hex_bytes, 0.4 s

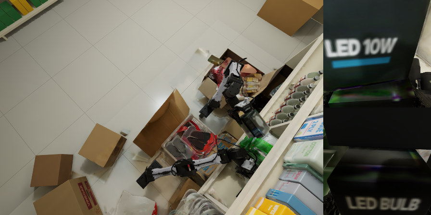R 566 1080 -87, 73 14 -67, -67 -4 -74, 79. L 466 880 208, 49 13 -86, -87 0 -49, 60. Camera 1640, 0 95 30, 100 0 0

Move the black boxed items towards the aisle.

7F38038097FA7FE7F92AF8008008008018057F86A8
